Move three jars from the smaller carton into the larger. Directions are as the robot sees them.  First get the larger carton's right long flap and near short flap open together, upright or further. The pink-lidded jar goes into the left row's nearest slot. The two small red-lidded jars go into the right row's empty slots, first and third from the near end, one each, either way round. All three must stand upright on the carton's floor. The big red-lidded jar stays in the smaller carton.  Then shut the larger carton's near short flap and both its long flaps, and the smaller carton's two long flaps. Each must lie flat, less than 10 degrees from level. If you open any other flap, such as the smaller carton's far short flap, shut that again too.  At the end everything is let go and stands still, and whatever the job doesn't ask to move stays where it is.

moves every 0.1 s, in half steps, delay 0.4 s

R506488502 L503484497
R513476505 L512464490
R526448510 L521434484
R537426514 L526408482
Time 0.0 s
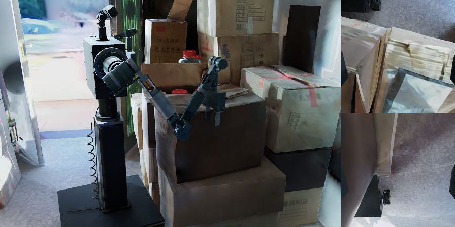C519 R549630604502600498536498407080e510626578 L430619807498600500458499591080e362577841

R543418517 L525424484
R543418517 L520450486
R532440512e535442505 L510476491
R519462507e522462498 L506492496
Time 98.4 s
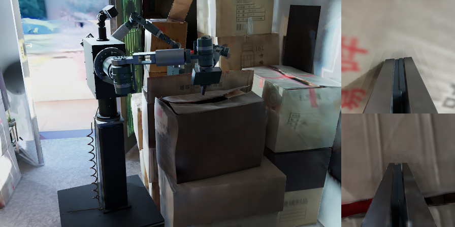C519 R545618677491592538597500523000e533553567 L510638765500600500450500587000e442518792

R500488500 L510406469
R500474500 L514404447
R500450500 L515402433
R503428499 L516398425
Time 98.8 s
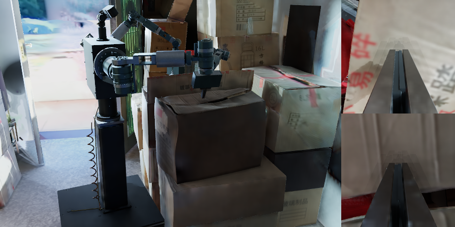C519 R545621677491592538597500523000e533554566 L510627765499600500450499587000e440514790

R514424486500500500514 L517402417
R522426472500500500514 L518406415
R539436449501500498536 L521432401
R553446430501502498531 L522456386
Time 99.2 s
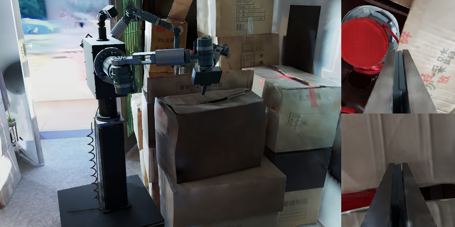C519 R545614676490592537597500524000e533552566 L512608753500600500450500587000e438507784

R553454430500502500540 L521484378
R549460435500500500535 L522506376
R534472457500500500514 L518520391
R521484474 L518528404
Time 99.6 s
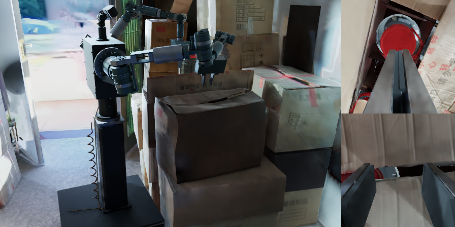C519 R552598666491592537597500524045e531546561 L517589730501600500450500586000e440505766

R509492488 L510558442
R501498496 L504584474
L496564505e519526518
L493538525e512512537
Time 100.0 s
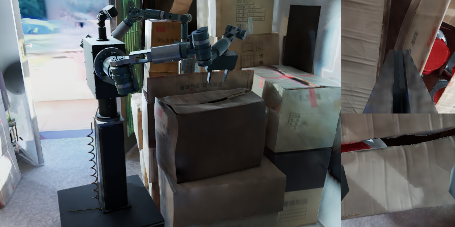C519 R560591656490593537597501524080e530544556 L521591705501600500450501587000e446511751

L488510553
L484486582
L483490594
L485500599
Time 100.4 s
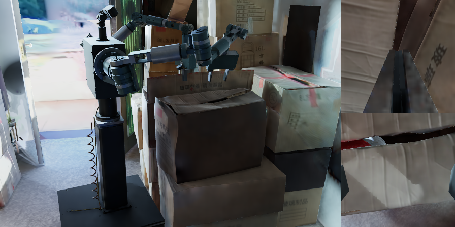C519 R561591655490593537597501524080e529544555 L521605705501600501450500587000e449515751

L483518599
L482532596
L483550588
L484562580
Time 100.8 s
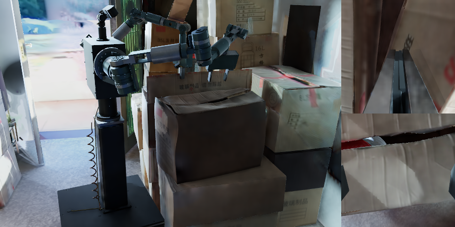C519 R561591655490593537597501524080e529544555 L517605724500600500451500587000e446512765

L485574567
L489582558
L491576539
L491566524
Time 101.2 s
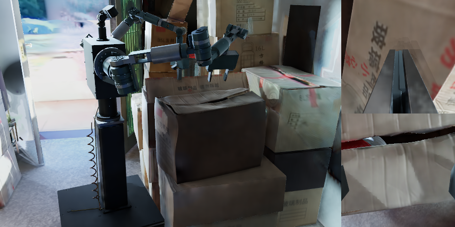C519 R561591655490592537597501524080e529544555 L515612741501600500451500587000e443511778

L495552513
L497540507
L498530506
L497524503
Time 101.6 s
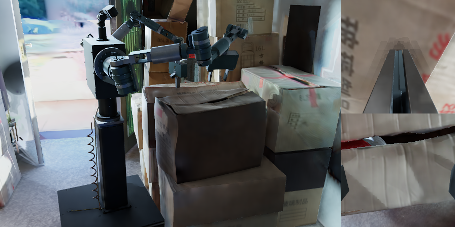C519 R561591655490592537597501524080e529544555 L513630752501600500450500587000e445517786

L500512500
hold
L500484500
L500468500
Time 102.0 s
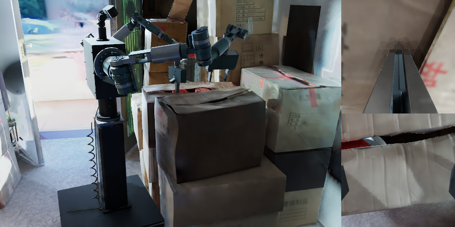C519 R561591655490592537597501524080e529544555 L512637753501600500450500587000e446520787

L499440502502498501514
L499416502502498501506
L490410522501500498520
L476410540499500497523
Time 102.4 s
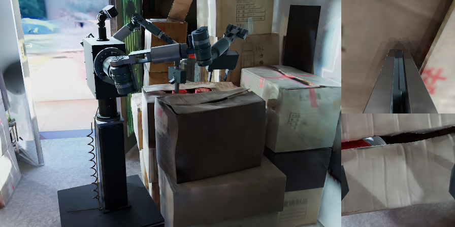C519 R561591655490592537597501524080e529544555 L512637754500600500450500587000e446519787

L467414552498500499540
L461422562500500500540
L472446545501500498530
L484466526501500498513
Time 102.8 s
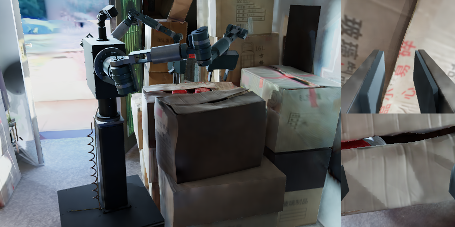C519 R561591655490592537597501524080e529544555 L509617758500600501450499586028e437511790

L491484512
L499496504
hold
hold
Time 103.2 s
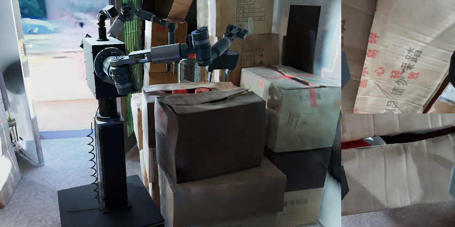C519 R561591655490592537597501524080e529544555 L502605767500600501450499587079e428505796

hold
hold
hold
hold
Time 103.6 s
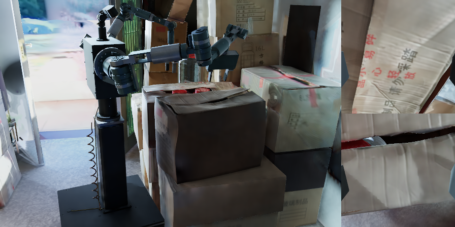C519 R561591655490592537597501524080e529544555 L502604768499600501450499587079e427505797

hold
hold
hold
hold
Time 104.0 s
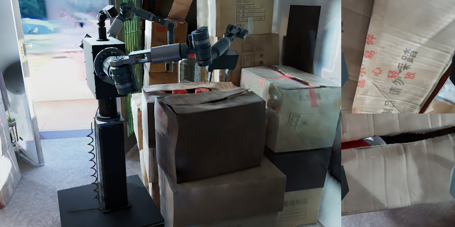C519 R561591655490592537597501524080e529544555 L502604768499600501450499587079e427505797

hold
hold
hold
hold
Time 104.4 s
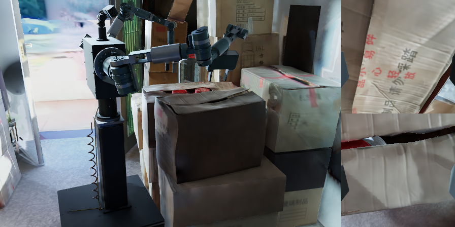C519 R561591655490592537597501523080e529544555 L502604768499600501450499587079e427505797

done
